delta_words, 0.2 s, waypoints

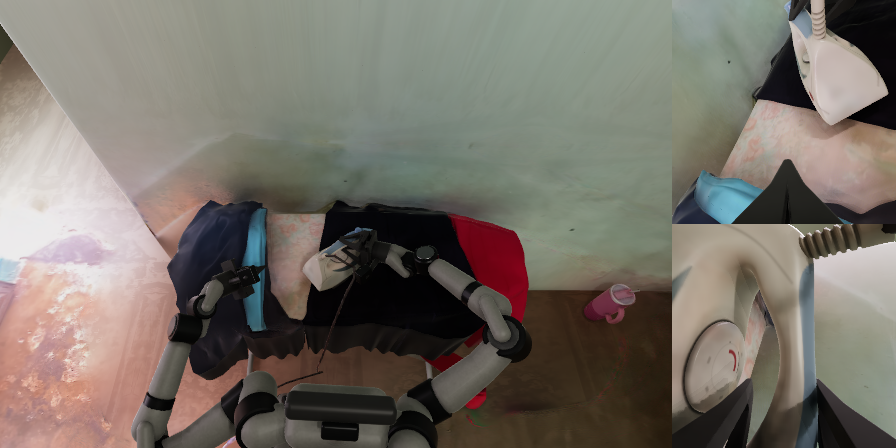R 51 1022 560, -92 22 33, -15 -96 22, 37. L -170 989 468, 71 39 59, 38 50 -78, 0. Camera 1146, 2 85 52, 100 -3 0

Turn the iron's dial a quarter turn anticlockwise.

R right 7 up 5 away 8 tipaway 1 cw 1 tipleft 2 close 37 L right 0
